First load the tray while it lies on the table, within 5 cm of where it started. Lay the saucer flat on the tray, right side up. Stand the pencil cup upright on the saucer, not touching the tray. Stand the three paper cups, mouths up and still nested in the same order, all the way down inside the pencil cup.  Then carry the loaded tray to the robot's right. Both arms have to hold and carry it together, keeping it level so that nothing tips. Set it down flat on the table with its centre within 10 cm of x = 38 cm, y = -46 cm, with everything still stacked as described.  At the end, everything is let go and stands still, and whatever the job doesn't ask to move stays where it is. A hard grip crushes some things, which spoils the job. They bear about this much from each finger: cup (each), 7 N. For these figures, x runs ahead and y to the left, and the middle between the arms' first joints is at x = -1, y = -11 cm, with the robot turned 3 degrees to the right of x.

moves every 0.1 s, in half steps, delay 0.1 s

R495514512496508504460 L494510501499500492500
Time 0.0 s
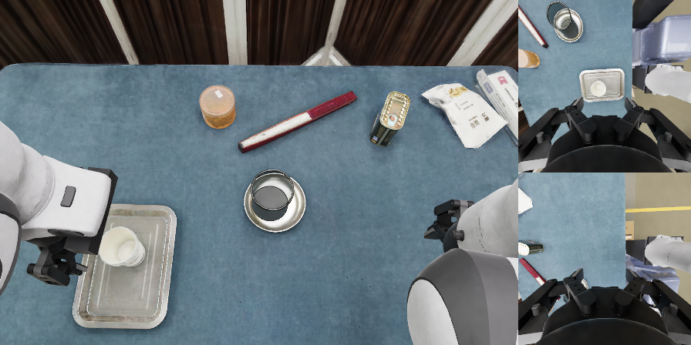C568 R563638269500600497491497400085e555551154 L441637280500600498490498401085e430551164

R490528521493518509460 L486522503500500482500
R484552545487532517460 L473542508499498468500
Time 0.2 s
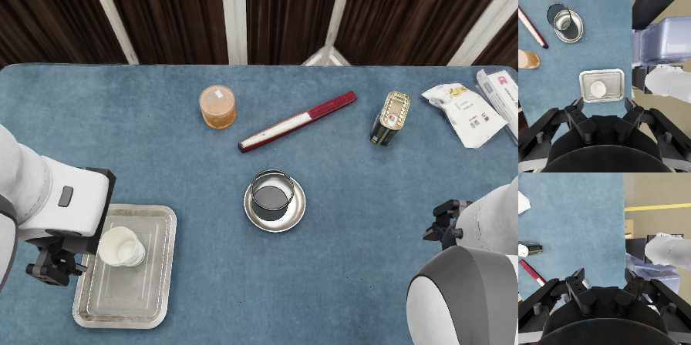C568 R563639270498600495487495401076e555550156 L440637280503600498490498401085e430551164

R481564559482540521460 L465554511499498460500
R476572568478546522460 L461562513498498452500
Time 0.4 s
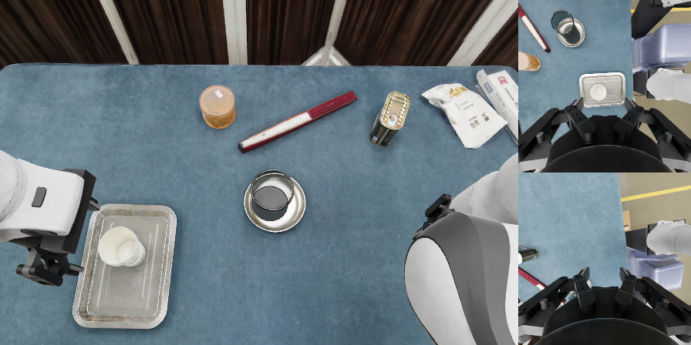C568 R560647276488599489471486405052e556545170 L436644281520598497491499400085e427549167

R474574570478548524469 L459564513498498448500
R474572568480548524478 L459564515496498448500
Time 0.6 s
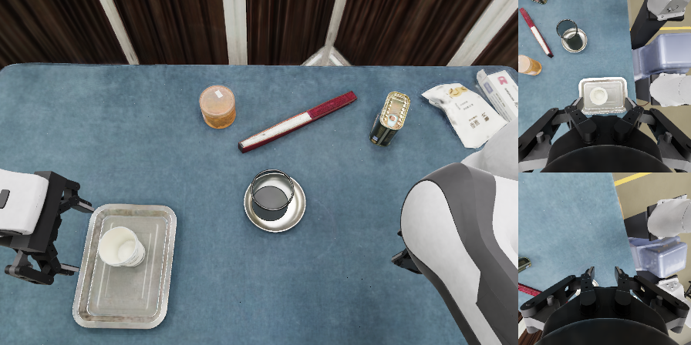C568 R557655283478596484456475414032e558543185 L432650282538592497492500400085e424547174

R474572568480548524489 L458564516496498448500
R472574568480548524500 L458560518498498450500
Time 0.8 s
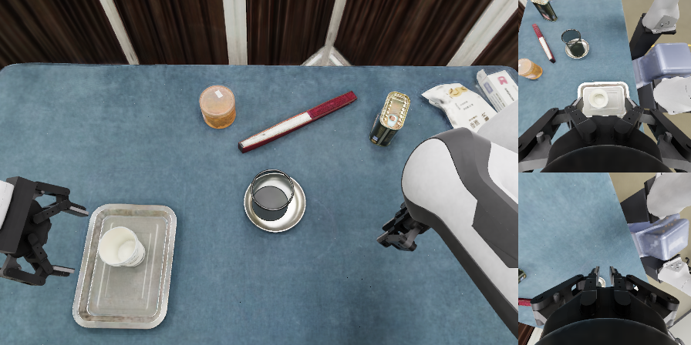C568 R555663290466592482444465425020e559544199 L428657283555584496493500400085e421545185

R472574570480548524500 L458560516498498448500
R474576570480548524500 L456560516498498448500
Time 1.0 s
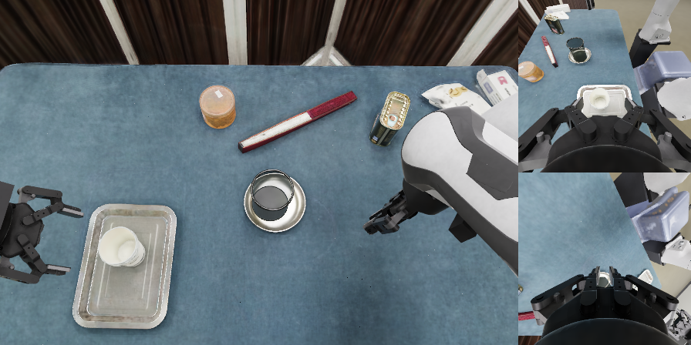C568 R552671297455588483435454440021e561546211 L423663283570572497494501400085e420544201

R474574570480548524500 L456560518496498449500
R484542543489528515500 L472538518499500470500
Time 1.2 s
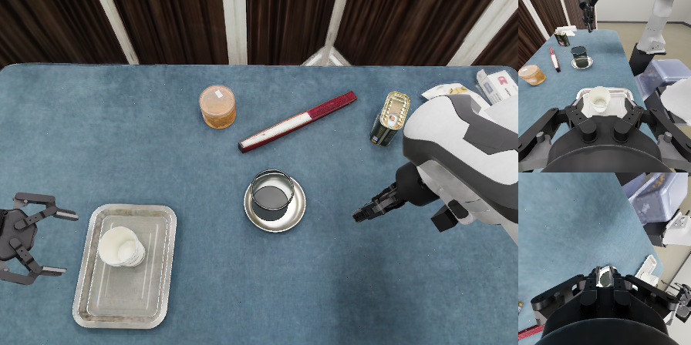C568 R549679303444582485430444456021e563550222 L419670284581558496496500400085e422548222

R484542541489528515500 L477538516501500468500
R475550552484542519500 L473540514500496456500
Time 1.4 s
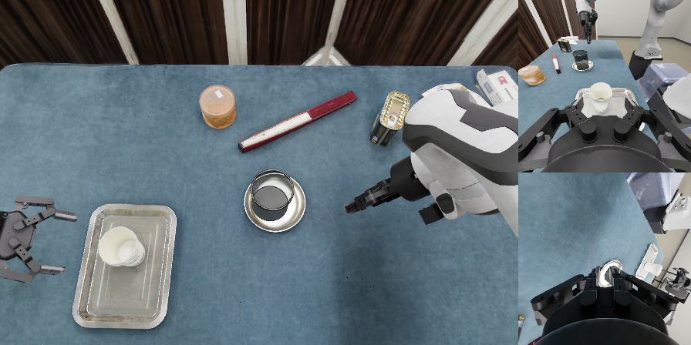C568 R548682307440579488428440465021e564553229 L418673286586551496495500400085e423554239

R469582554480548524500 L471568506496496448500
R472592542480546524500 L491582511498500452500
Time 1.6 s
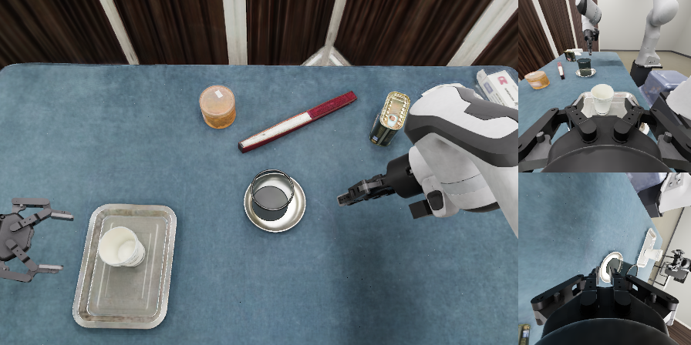C568 R545691313431573493429431483021e566558236 L413681285595531498498499400085e418566252

R474556524486534519500 L518546520501500468500
R481536514493524511500 L513526511500498478500
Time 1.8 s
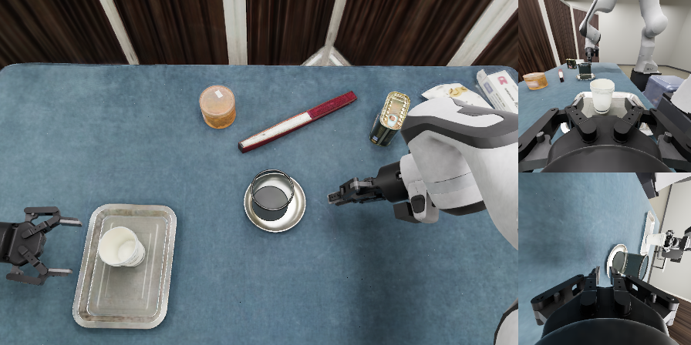C568 R542697314427568498432427495021e567562241 L416686287598521497497499400085e414575261

R490518505496512506500 L502512500501498490500
R496508502 L500506500
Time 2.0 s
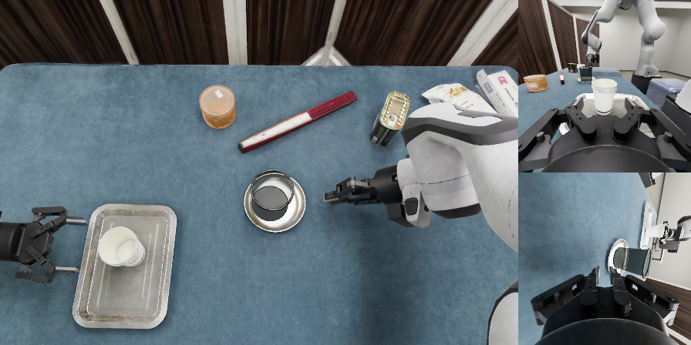C568 R540700315424565502435424502021e568564244 L417688287599514498498500400085e411580264

L498500504
hold
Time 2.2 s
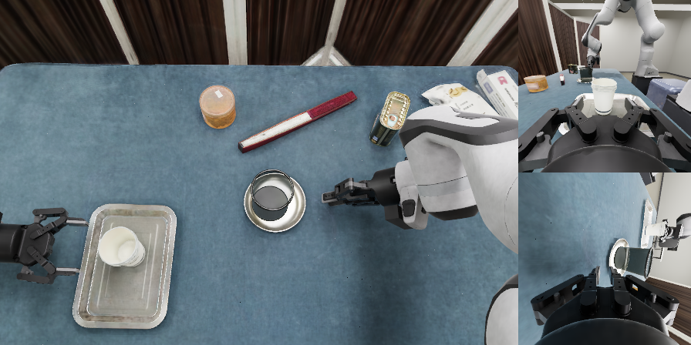C568 R541700316424565502435424502021e568565244 L416688287599514498498500400085e410581264

hold
hold
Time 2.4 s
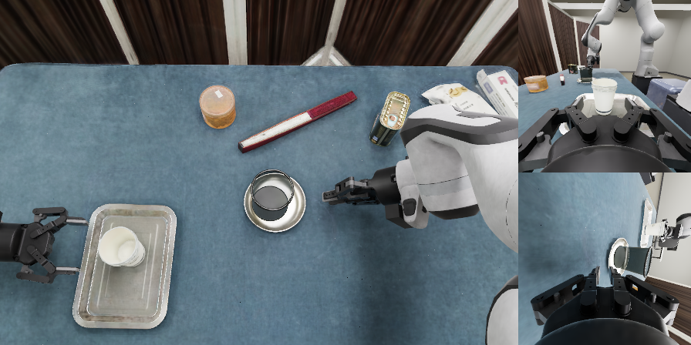C568 R541700316424565502435424502021e568565244 L416688287599514498498500400085e410581264

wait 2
R484512499 L522508500
R470526497 L542518500
R460532499 L560526501
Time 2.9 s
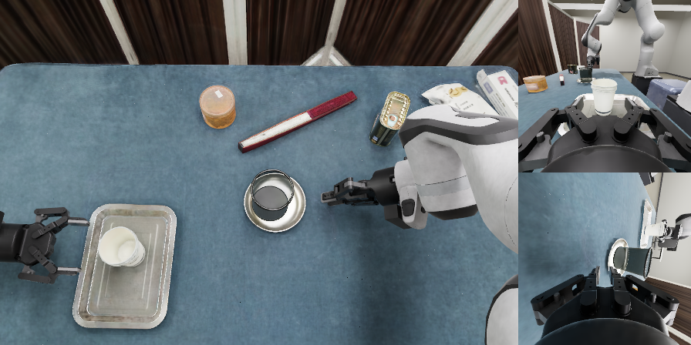C568 R539701315424565501435424502021e567565245 L419689287599514498498500400085e411581264

R462526503 L562526499
R469508505 L554516501
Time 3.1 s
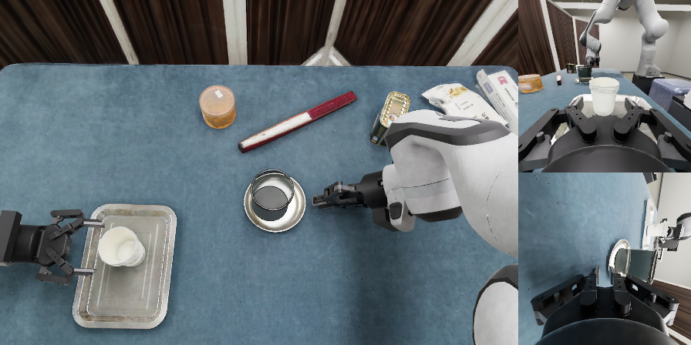C568 R535704315424565501435424502021e566567246 L425692287599514497497499400085e414580265

R474502504 L550510500
R476502502 L542506502500498500483
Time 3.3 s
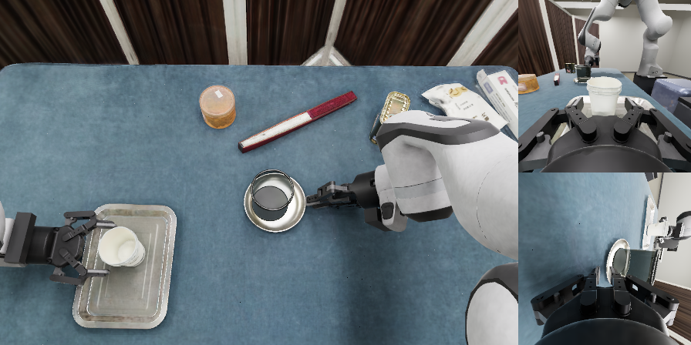C568 R531705315424565501435424502021e565567247 L432693287599514497498500400085e416579265

R476502502 L540504501500498500483
R486504501502502498480 L522504500500498500487
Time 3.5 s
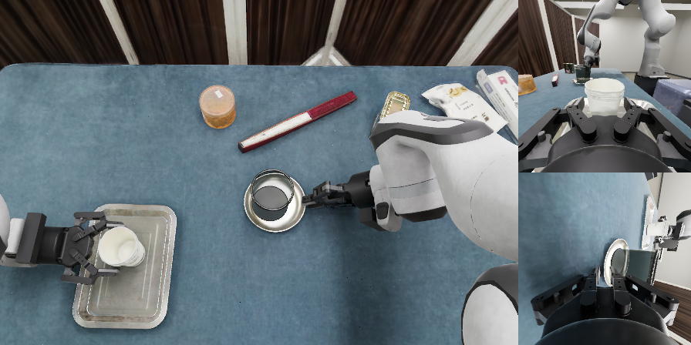C568 R528705315424565501435424502021e564567247 L436694287599513498498499400073e418579265

R498506502502502498480 L506502501502500502495
R506506501500500500484 L496500502
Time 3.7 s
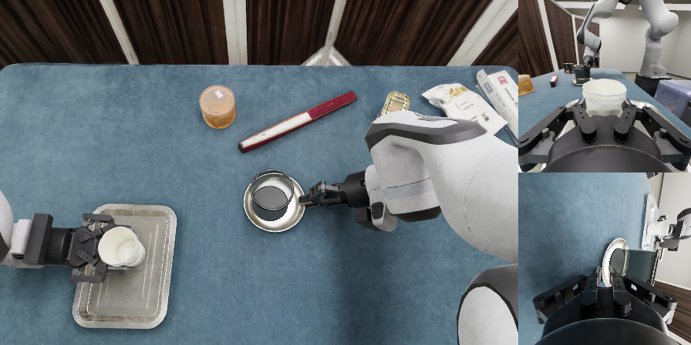C568 R528705315424565502435424502012e564567247 L437694286599514498498499400068e418578265

R504502500500500500494
R502502502500500500495 L500488500
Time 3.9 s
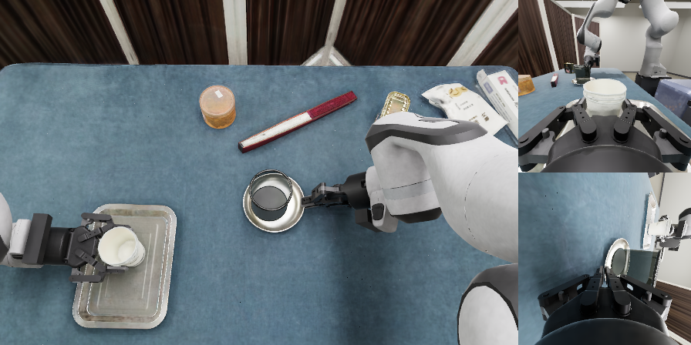C568 R528706315424565502435424502005e564567247 L437694287599514498498500400068e418578264

R500500500500500500495 L500476500
R500488500500500500495 L500458500
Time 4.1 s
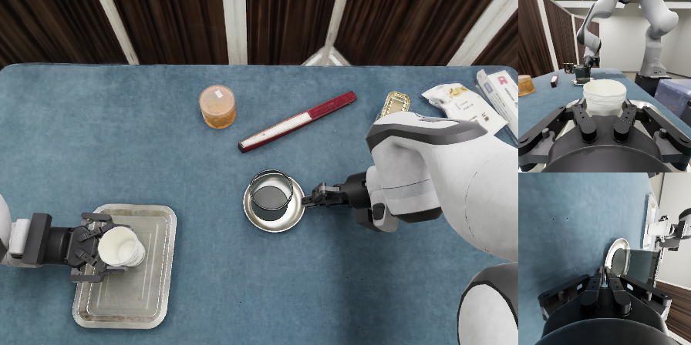C568 R528706315424565502435424502005e564567247 L437692287599514498498500400068e418576263

R500476500 L498448500
R500464500 L500446498
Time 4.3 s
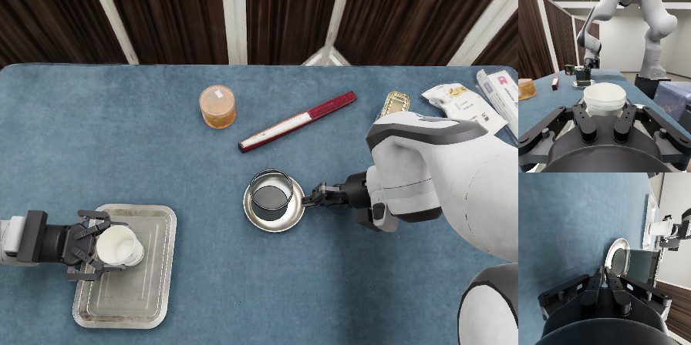C568 R528704316424565502435424502005e564566246 L437687287599514498498500400068e419572260

R500460500 L500448498
R500464498 L500470498
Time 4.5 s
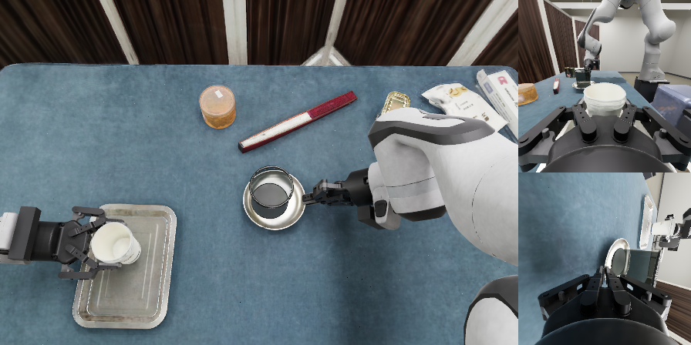C568 R528701316424565502435424502005e564565244 L437683287599514498498500400068e419569258

R500466498 L500490500
R500480498 L502504500
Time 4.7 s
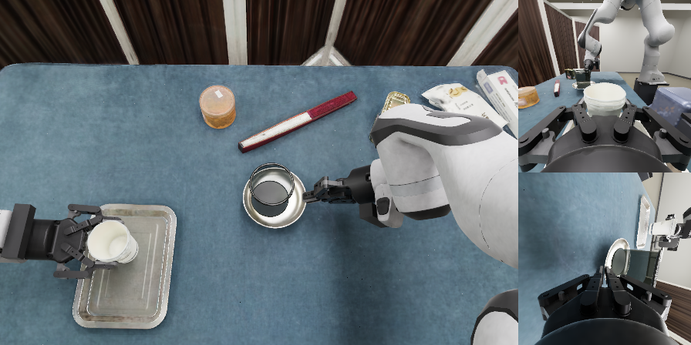C568 R528697316424565502435424502005e564562242 L437680287599514498498500400068e419567255

R500494498 L502504500
hold
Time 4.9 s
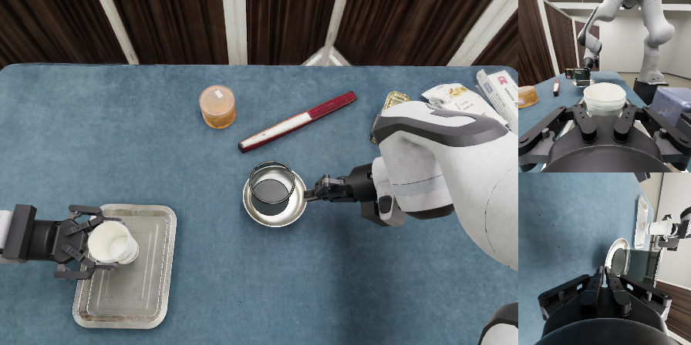C568 R528696316424565502435424502005e564562241 L437680287599514498498500400068e419567256

hold
hold
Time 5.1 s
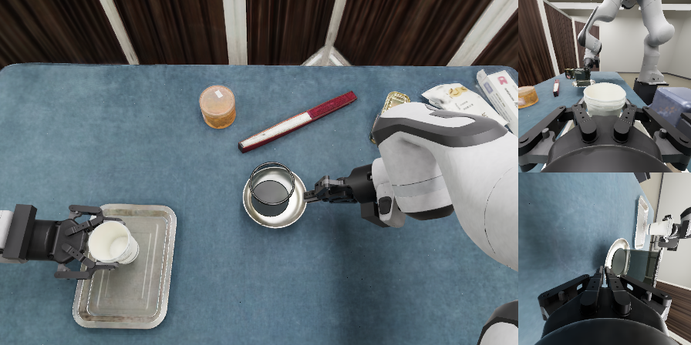C568 R528696315424565502435424502005e563562241 L437680287599514498498500400068e419567256

hold
R486498495 L498486498
R473500490 L494472496
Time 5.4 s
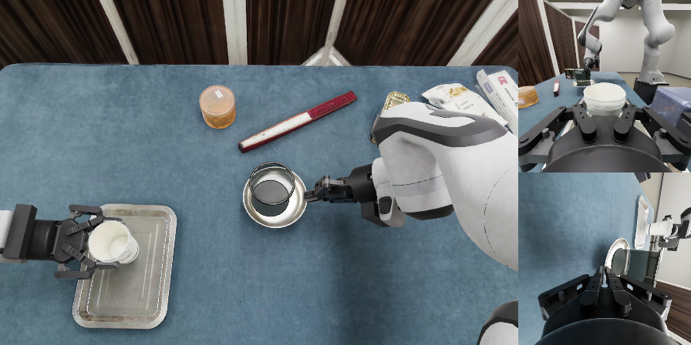C568 R528696315424565502435424502005e563562241 L437680287599514498498500400068e419567255

R448500477 L491446489
R432500472 L489432483
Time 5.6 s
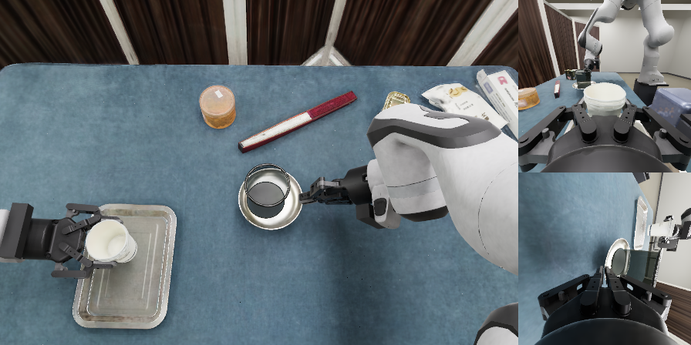C568 R523696313424565501435424502005e561561240 L436675286599514498498500400068e419564252

R411498460 L492422481
R399498457 L492422481
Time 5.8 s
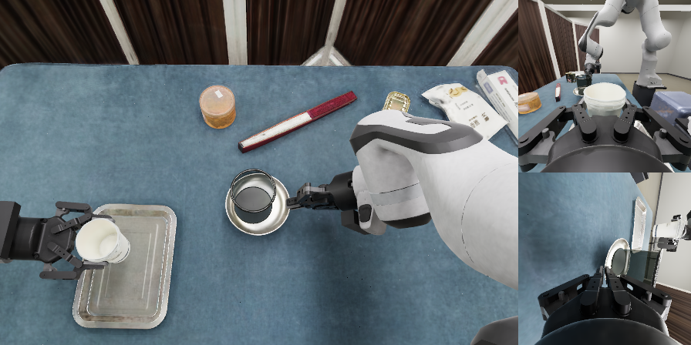C568 R517696311424565501435424502005e559560239 L435669285599514498498500400068e419560247

R390498452 L493430483
R390500452 L491436483
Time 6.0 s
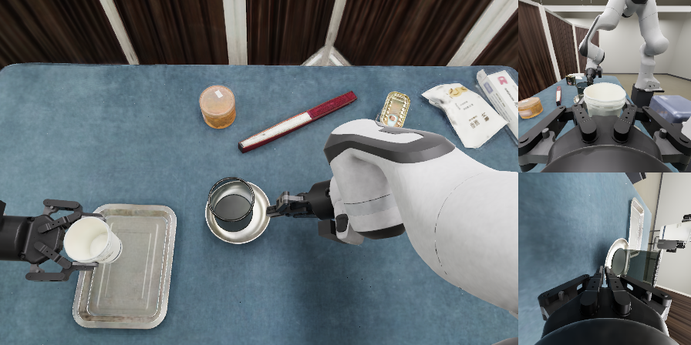C568 R502696305424565501435424502005e555558237 L434660283599514498498501400068e419554238

R390500452 L495454486
R392500453 L497466490
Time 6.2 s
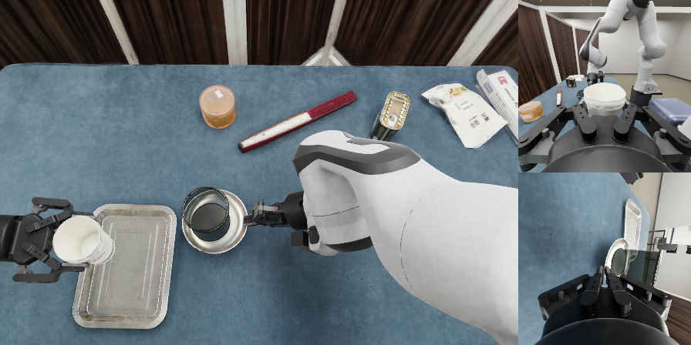C568 R494696301424565501435424502005e551558236 L433655283599514498498501400068e419552234

R392498455 L501486494
R392498455 L502496496
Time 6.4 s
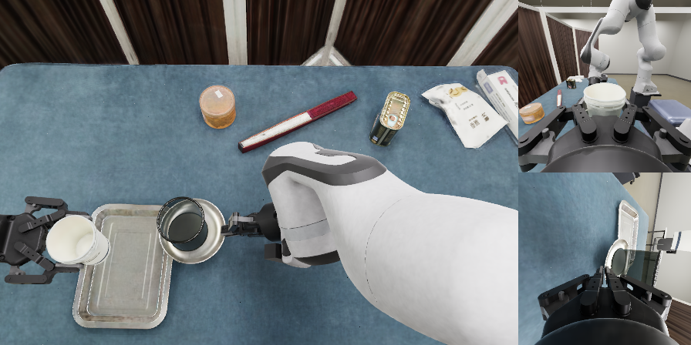C568 R479696294424565501435424502005e546557235 L432652282599514498498500400068e419551231

R395502457 L502500496
R399506459
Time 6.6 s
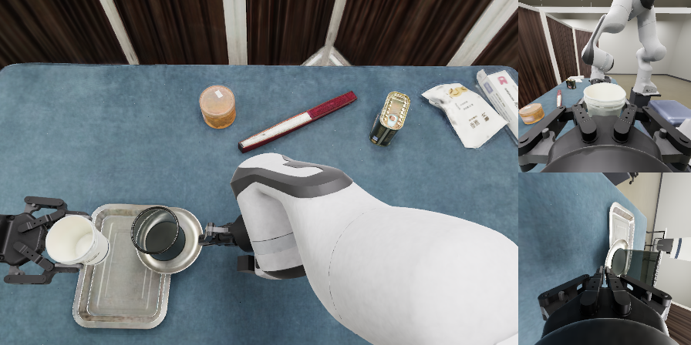C568 R470695290424565501435424502005e543558234 L433652282599514498498500400068e419551231

R413510466
R424510471
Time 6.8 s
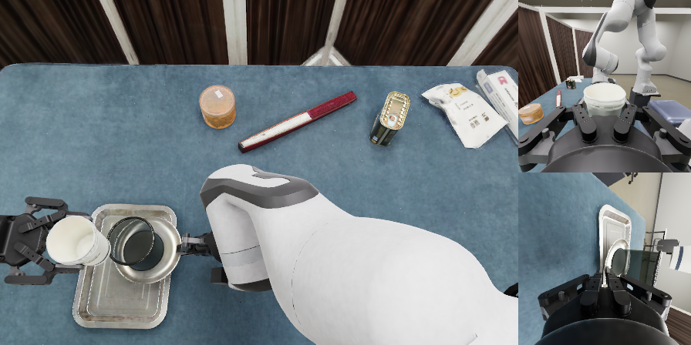C568 R458696285424565501435424502005e539559234 L433653282599514498498500400068e419551231

R445508481
R457508484
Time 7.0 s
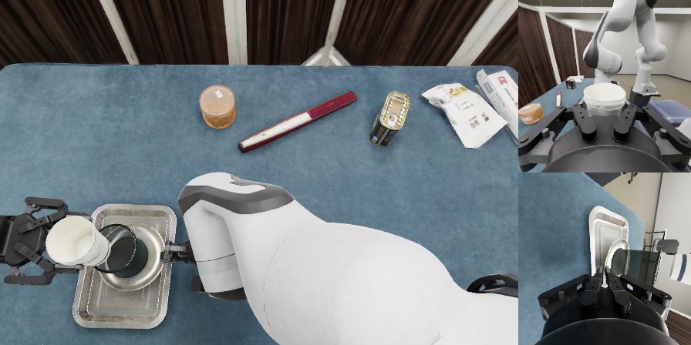C568 R451697282424565501435424502005e536560235 L433652281599514498498500400068e419551231

R480504494
R494502499
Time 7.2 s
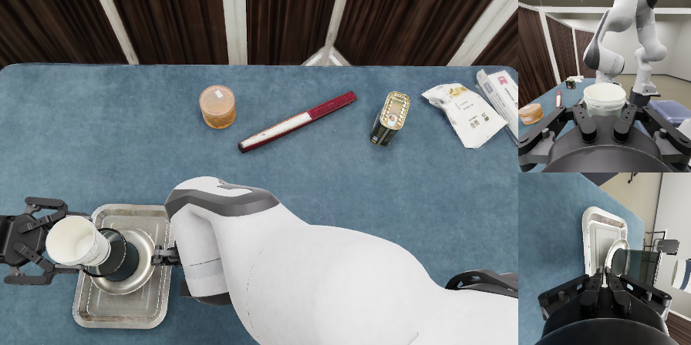C568 R448697281424565502435424502005e535561235 L433652281599514498498500400068e419550231

R504500502
hold
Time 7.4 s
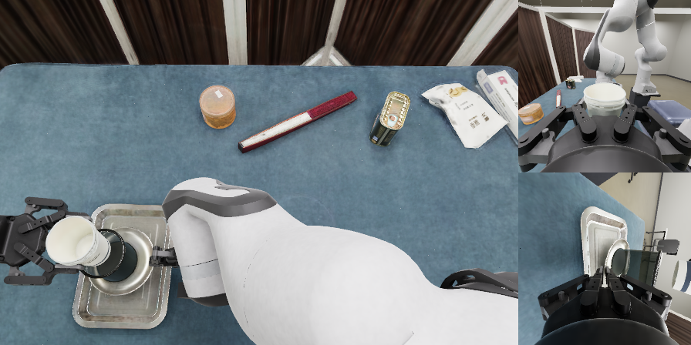C568 R449698282424565502435424502005e534561236 L433652281599514498498500400068e419550231

hold
hold
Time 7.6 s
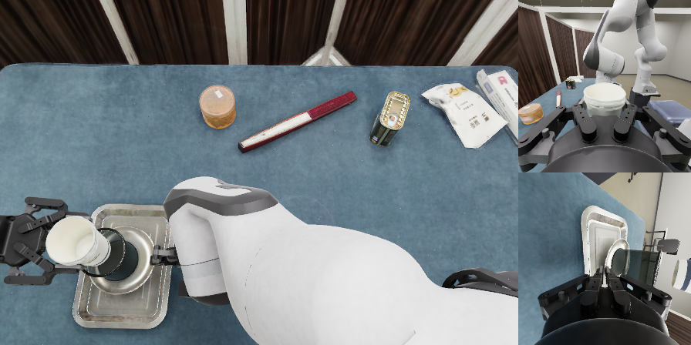C568 R449698281424565502435424502005e535561236 L433652281599514498498500400068e419550231

hold
hold
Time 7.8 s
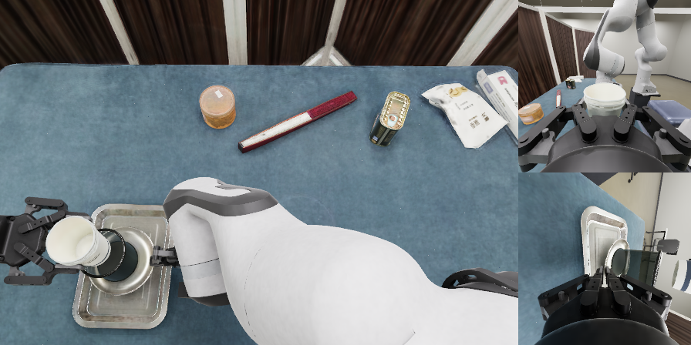C568 R449698281424565502435424502005e534561236 L433652281599514498498500400068e419550231

hold
R496508500499500492495
R494516499499498484495
R488518501500496480495
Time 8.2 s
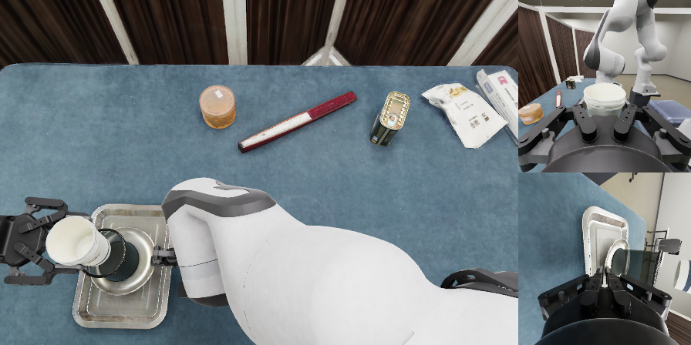C568 R449698281427568502432426502005e534562236 L433652281599514498498500400068e419550231

R486516501499498484495
R496514504499500492495
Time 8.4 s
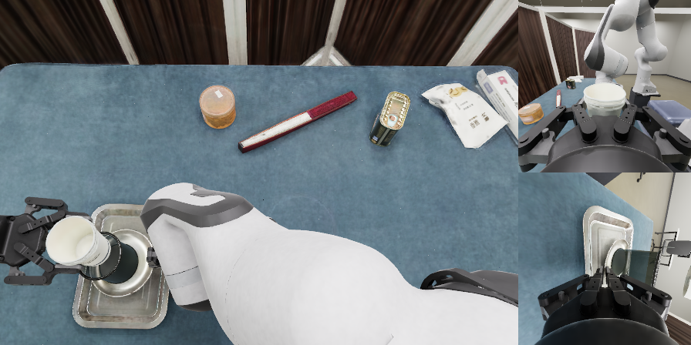C568 R448700281431573501427431501005e532562236 L433652281599514498498500400068e419550231

R500512502
R502506502500500500514
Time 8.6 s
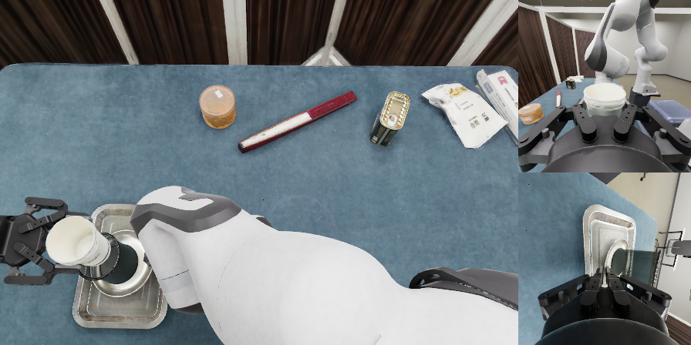C568 R447701281433574501426433501005e531563236 L433652281599514498498500400068e419550231

R500500504500498500512
R500498502500500500511 L498512500
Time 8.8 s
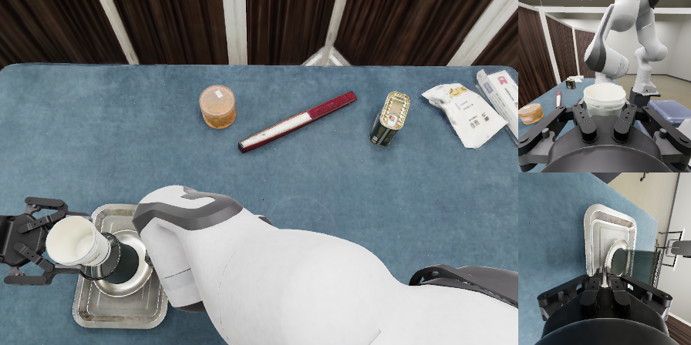C568 R447701281433574501426433501011e531563236 L433652281599514498498500400068e419550231

R502496502 L498526500
R514484499 L498536500
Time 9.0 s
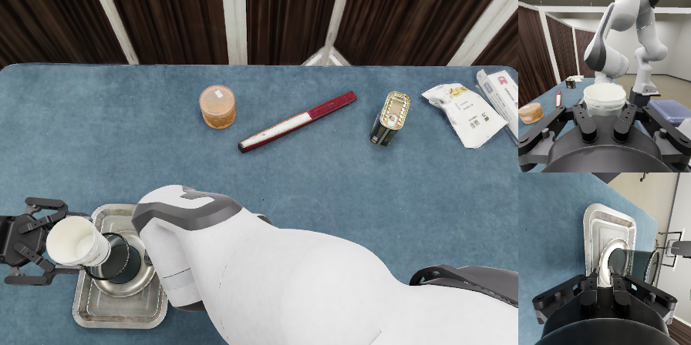C568 R447701282433574501426433501018e531563236 L433654281599515498498500400068e419551232

R526474498 L498536504
R538462497 L497530506
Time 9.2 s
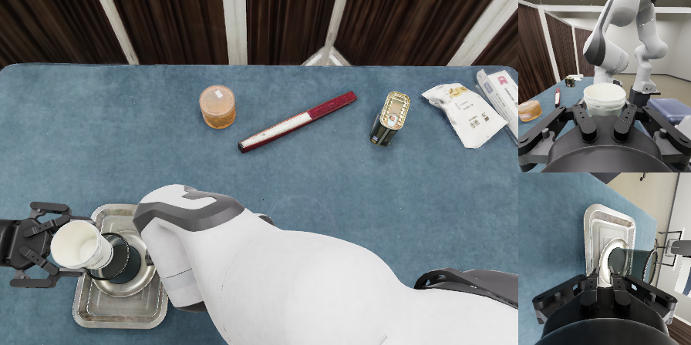C568 R450698282433574501426433501018e533561234 L433658281599515498498500400068e419553236

R542460498 L496528504
R526476496 L498518504
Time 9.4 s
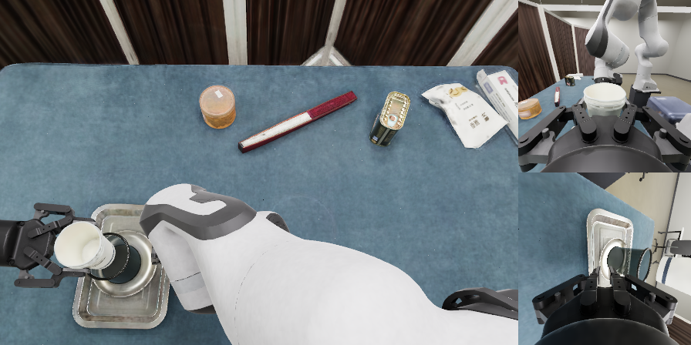C568 R454694282433574501426433501018e535558230 L432661281599515498498500400068e419554238

R508494497 L498506504
R496506498 L500498504
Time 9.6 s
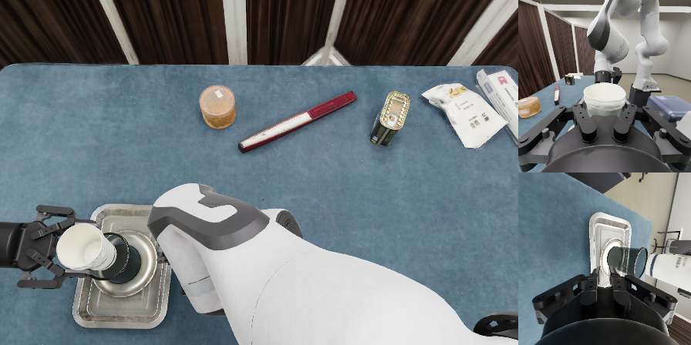C568 R455693281432574501426432501018e536556229 L432662281599515498498500400068e418555239

R498506502
hold
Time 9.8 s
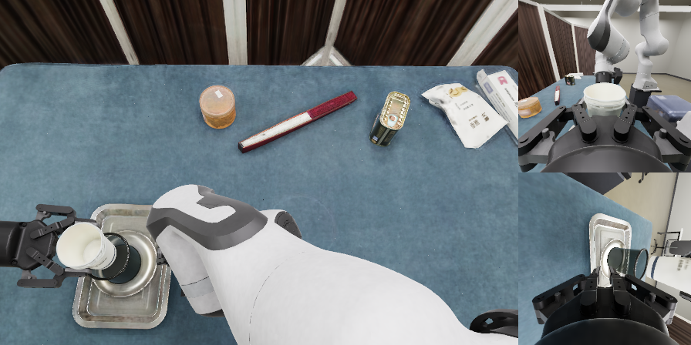C568 R455693281432574501426432501018e536556229 L432662281599515498498500400068e418555239

hold
hold
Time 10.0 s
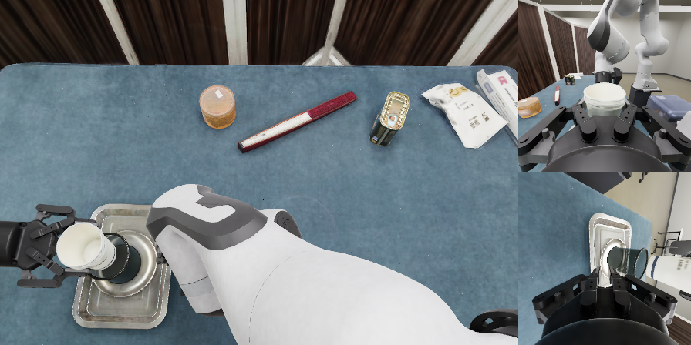C568 R455693281433574501426433501018e536556229 L432662281599514498498500400068e418555239

hold
hold
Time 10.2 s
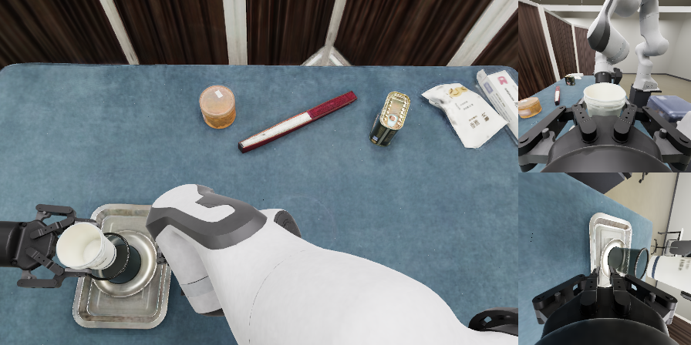C568 R455693281433574501426433501018e536557229 L432662281599514498498500400068e418555240

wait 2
L500522500
L500542500
L500562500
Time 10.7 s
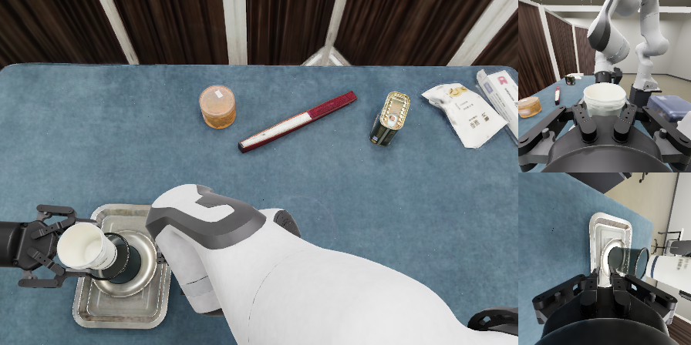C568 R455693281433574501426433501018e536557229 L432664281599514498498500400068e418556242

L500562502
L498554504
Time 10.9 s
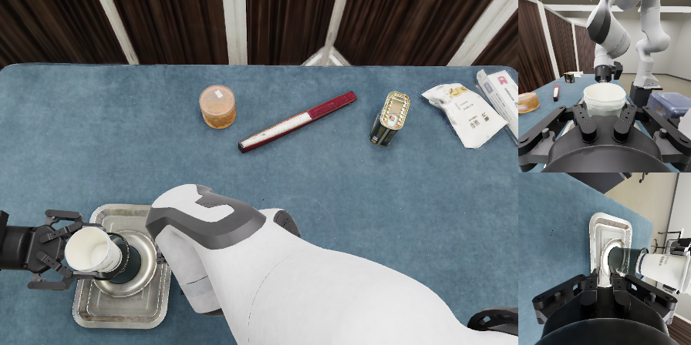C568 R455693281433574501426433501018e536557229 L432671281599514498498500400068e417560247

L496548502
L498536500
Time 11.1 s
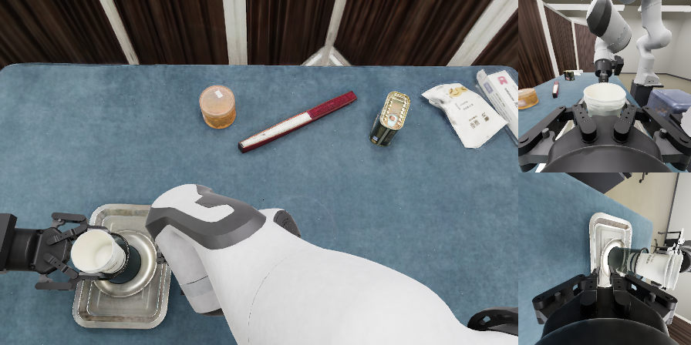C568 R455693281433574501426433501018e536557229 L432677281599514498498500400068e416565252

L498526500
L500512502
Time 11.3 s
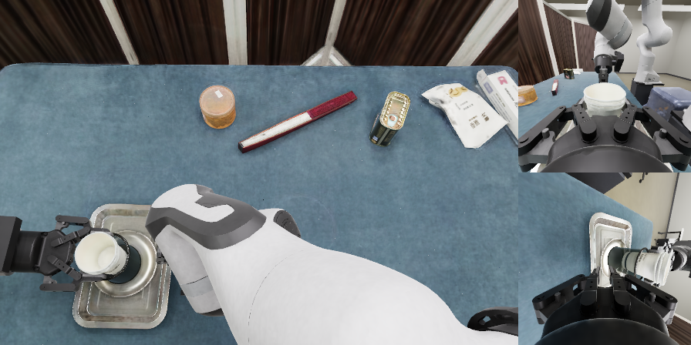C568 R455693281433574501426433501018e536557229 L432680281599514498498500400068e416567254

L498506502
L500502500500500500517
